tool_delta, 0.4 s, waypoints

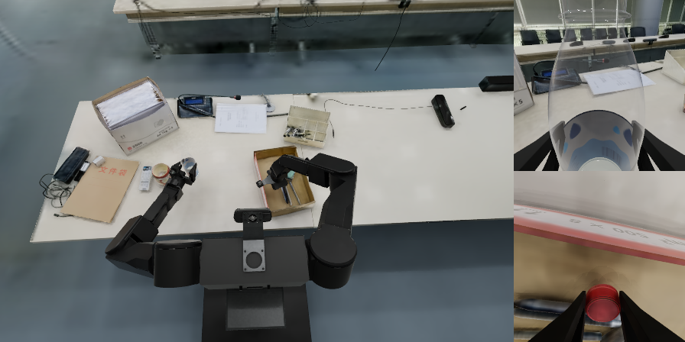R 92 1234 575, -7 100 -1, -40 -2 91, 31. L -315 1124 639, 34 3 94, 94 2 -34, 62. Camera 1275, 0 88 47, 100 0 0

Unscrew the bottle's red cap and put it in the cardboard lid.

R502497516503500499469 L470497499502499498459
